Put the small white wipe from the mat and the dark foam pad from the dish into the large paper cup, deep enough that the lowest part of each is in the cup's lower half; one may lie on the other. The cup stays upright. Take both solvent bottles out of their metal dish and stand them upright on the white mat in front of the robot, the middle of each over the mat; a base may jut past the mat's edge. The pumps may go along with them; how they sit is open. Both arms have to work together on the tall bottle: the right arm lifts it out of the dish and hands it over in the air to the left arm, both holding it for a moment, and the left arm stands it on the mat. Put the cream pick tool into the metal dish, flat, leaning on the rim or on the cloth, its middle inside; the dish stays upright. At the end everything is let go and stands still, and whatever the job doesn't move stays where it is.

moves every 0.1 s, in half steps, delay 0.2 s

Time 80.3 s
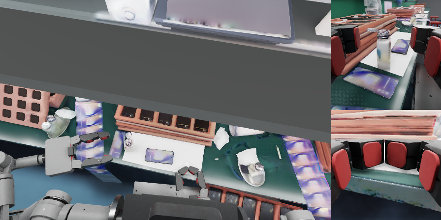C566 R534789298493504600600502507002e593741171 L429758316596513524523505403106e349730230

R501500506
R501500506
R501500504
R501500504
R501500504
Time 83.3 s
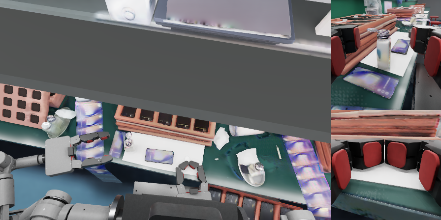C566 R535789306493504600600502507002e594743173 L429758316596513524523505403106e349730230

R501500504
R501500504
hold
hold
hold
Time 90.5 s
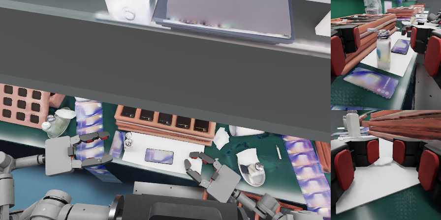C566 R535789309422503562563501578003e660742202 L429758316596513524523505403106e349730230

hold
hold
R500460500
R500416500
R500442498
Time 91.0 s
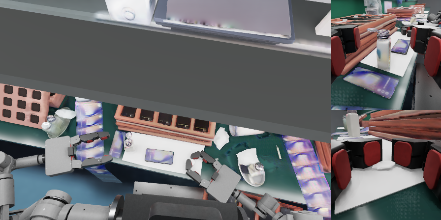C566 R535788309422505563563501578002e661741202 L429758316596513524523505403106e349730230

R502486500
hold
hold
hold
hold
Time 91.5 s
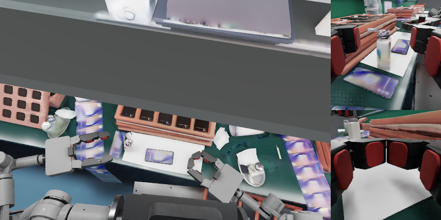C566 R535780308422504563563502578002e665737201 L429758316596513524523505403106e349730230

R500494500500500500540
R500492500500500500540
R500492500500500500540
R500490500500500500540
R500486500500500500540
R500484500500500500531
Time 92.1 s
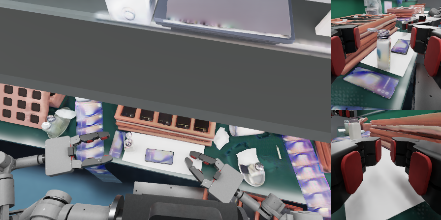C566 R535779308422504562562501578077e666736201 L429758316596513524523505403106e349730230

R500490500500500500535
R500496500500500500509
hold
hold
hold
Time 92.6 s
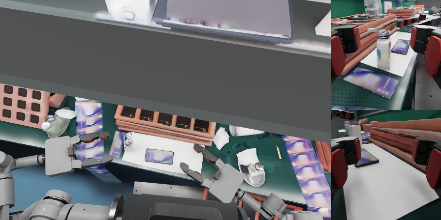C566 R535776308422504562562501578106e666735199 L429758316596513524523505403106e349730230

R499498496e497502496
R496492483501502506500e488504482
R494482471500506514500e478506467
R497470459500510518500e470504452
R513466461501518520500e462500436
R535468464501528520500e453494425
R562470470500536518500e448484417
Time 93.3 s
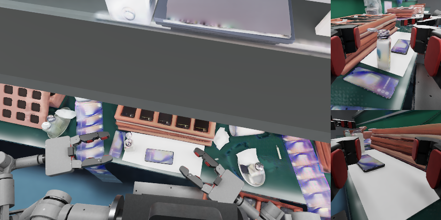C566 R535771300427495568568508573106e660735190 L429758316596513524523505403106e349730230

R592486472498544512500e445470410
R617502469496550503500e441460410
R634518459493554495500e443450414
R642528450490552487500e445446424
R637530443488548482500e452444435
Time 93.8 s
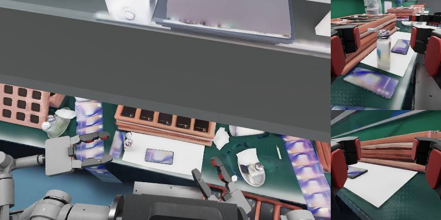C566 R561769292461492592591514540106e647728169 L429758316596513524523505403106e349730230

R619534437486540482500e458450448
R592524446490530485500e467460463
R557514465493518489500e481476479
R520504485497508496500e493490493
R503500496
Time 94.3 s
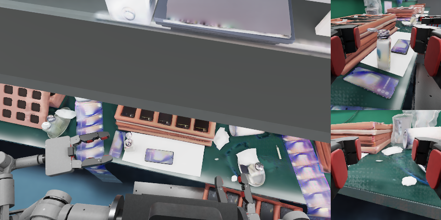C566 R588777278492505600600503508106e637717156 L429758316596513524523505403106e349730230

hold
hold
hold
R495506495502492500500e515504508
R488520484504478503500e551512529
R490538470504462503500e584514549
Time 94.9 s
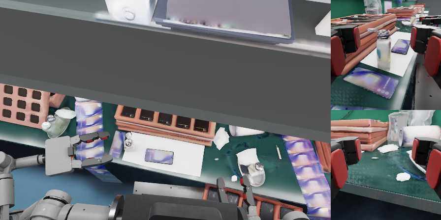C566 R588776278491505600600502508106e640716158 L429758316596513524523505403106e349730230

R507550465500456500500e597508561
R525550467499460496500e589498560
R527534477499474496500e557496542
R515516490499490496500e522496517
hold
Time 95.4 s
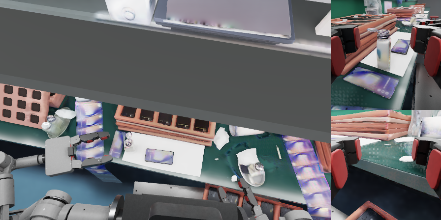C566 R591788270461505592592502539106e656718168 L429758316596513524523505403106e349730230

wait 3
R498500500
R498502502
R496504501
R496504501
R498502502502500502500
R498504500
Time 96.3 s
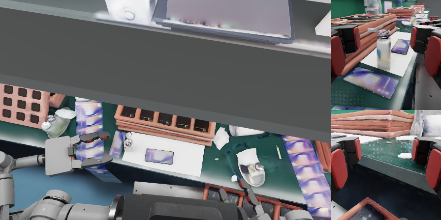C566 R590788270460505591591502540106e658718170 L429758316596513524523505403106e349730230

R496502501
R496502501
R498504502
hold
R498504500
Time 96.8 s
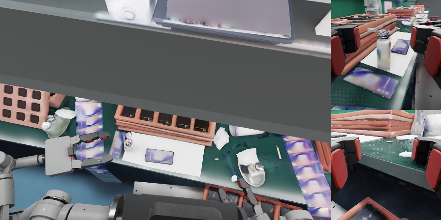C566 R590789270460504591591502540106e657720170 L429758316596513524523505403106e349730230

R498504500
R500504500
R500504500
R500504500
R500500500
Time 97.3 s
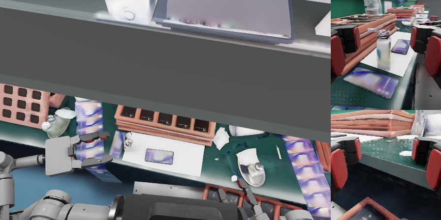C566 R590790270460504591591501540106e657720170 L429758316596513524523505403106e349730230

hold
R500500498
R502500498
hold
hold
hold
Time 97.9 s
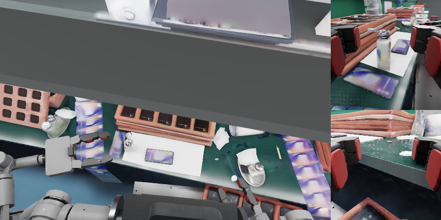C566 R590790271460504591591502540106e657721170 L429758316596513524523505403106e349730230

R499498508
R498498516
R494500517
R492500515
R494500511
R493502505
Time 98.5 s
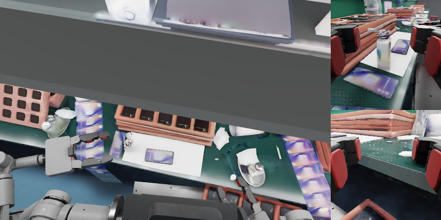C566 R588790273459504591591502541106e657721170 L429758316596513524523505403106e349730230

R489502505
R487500504
R490500503
R492500503
R492500503
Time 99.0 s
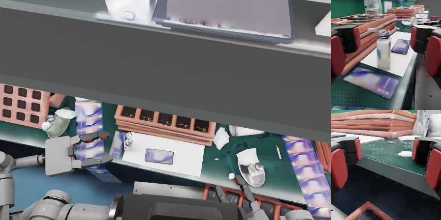C566 R586790274459504591591501541106e656721170 L429758316596513524523505403106e349730230

R492500501
R494502501
R494502501
R494500501
R494500501
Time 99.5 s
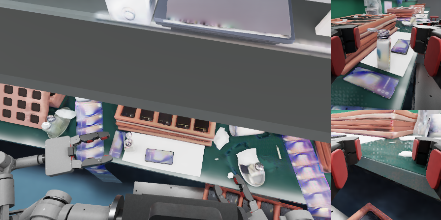C566 R585790275460504591592501540106e656722170 L429758316596513524523505403106e349730230

R494500499
R494500499
R494502501
R496500501
R496500499
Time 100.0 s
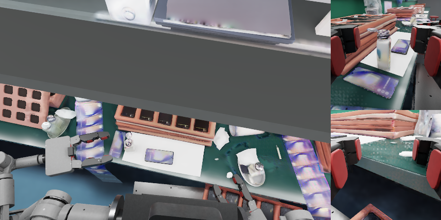C566 R583790275460504591592501540106e655722170 L429758316596513524523505403106e349730230

R494502499
R494500501
R494500499
R494502499
R496500501
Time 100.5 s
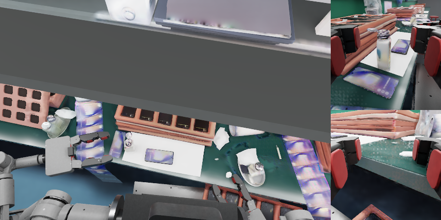C566 R582790276460504591592501540106e655722170 L429758316596513524523505403106e349730230

hold
hold
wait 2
R508496501498500498500
R516492504
R510494513
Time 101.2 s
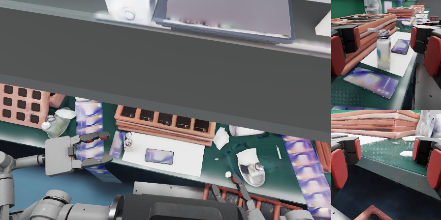C566 R581790276459505591591502541106e655722170 L429758316596513524523505403106e349730230

R505498525
R501500522
R497500522
R493500525
R490500527
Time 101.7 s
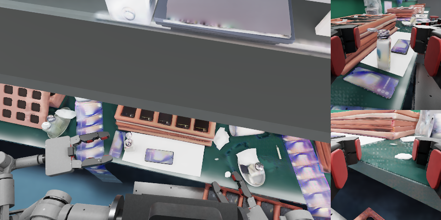C566 R582789280459505591591501541106e657721171 L429758316596513524523505403106e349730230

R491500523
R492504517
R492508515
R490506501
R487502488
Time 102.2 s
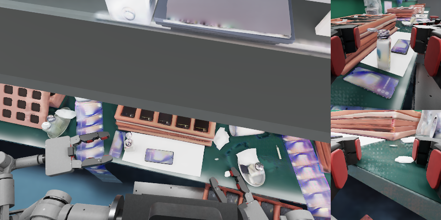C566 R580790286459505591591501541106e656723172 L429758316596513524523505403106e349730230

R488500484
R488500484
R490500485
R492500487
R491500489
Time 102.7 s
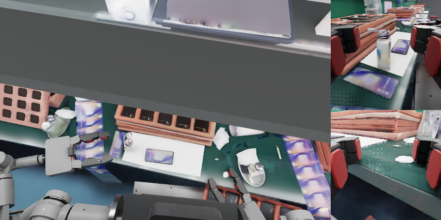C566 R578790283460505591592501540106e654724171 L429758316596513524523505403106e349730230

R493500489
R493500489
R495502493
R495502493
R495500493
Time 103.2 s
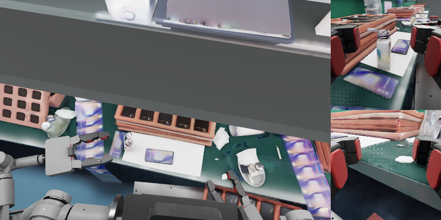C566 R576790280460504591592501540106e653724170 L429758316596513524523505403106e349730230

R495500493
R495500493
R497500496
R497502496
R497502496
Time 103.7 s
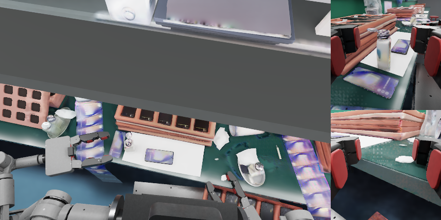C566 R575789279460505591592501540106e652724169 L429758316596513524523505403106e349730230

R497500496
R497500496
R497500496
R499500496
R499502496
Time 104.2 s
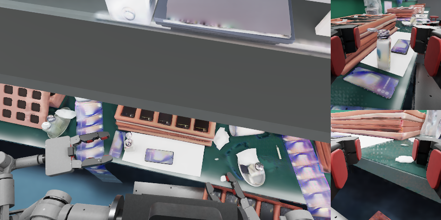C566 R574790278460504591592501540106e652724169 L429758316596513524523505403106e349730230

R497502496
R497500496
R497500496
R497500496
hold
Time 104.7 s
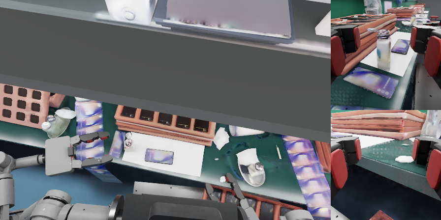C566 R573790277460504591592501540106e651724169 L429758316596513524523505403106e349730230

hold
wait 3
R499500496
R495502491
R493500491
R495500491
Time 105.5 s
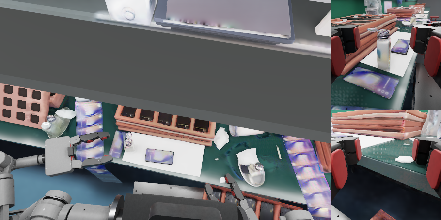C566 R573790276460504591592501540106e651724168 L429758316596513524523505403106e349730230

R495500491
R495500493
R495500493
R497500496
R497500496
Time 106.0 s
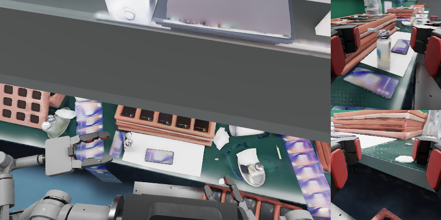C566 R571790274460505591592501540106e650725167 L429758316596513524523505403106e349730230

R497500496
R499502496
R499500496
R497500496
R497500496
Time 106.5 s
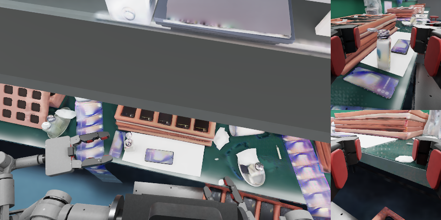C566 R571790273460504591592501540106e649725167 L429758316596513524523505403106e349730230

R498500498
R497500496
R497500496
R497502496
hold
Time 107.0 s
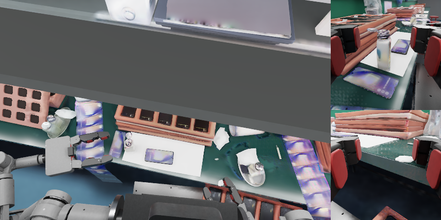C566 R570790272460505591592501540106e649725167 L429758316596513524523505403106e349730230

hold
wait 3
R498500498500498502500
R497500496
R497498496
R499498496
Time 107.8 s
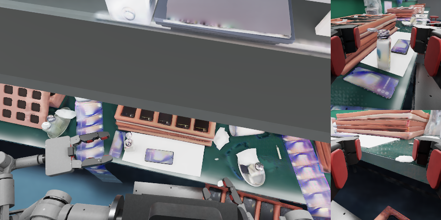C566 R569790271459504591591501541106e648725167 L429758316596513524523505403106e349730230

R499500496
R499500496
R498500498
hold
hold
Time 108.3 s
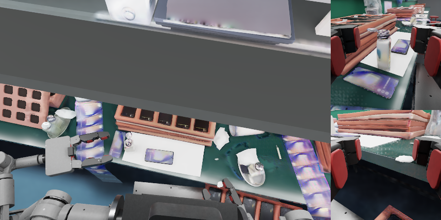C566 R569789270459504591591501541106e648725167 L429758316596513524523505403106e349730230

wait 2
R503496504
R507492509502502500500
R507484509
R507472509
R504452503
R499434496
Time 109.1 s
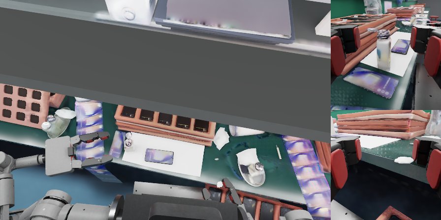C566 R569787271459504591591503541106e650722166 L429758316596513524523505403106e349730230

R495430489
R495432489
R497462494
R500492498
hold
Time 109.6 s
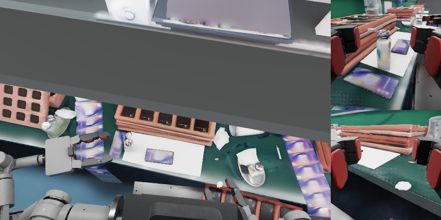C566 R568771269459504591591503541106e655713164 L429758316596513524523505403106e349730230

hold
hold
R504496501492508513500e489502492
R512496498473530551500e457506472
R524510489454556589500e419508453
R524530471446570602500e400504446
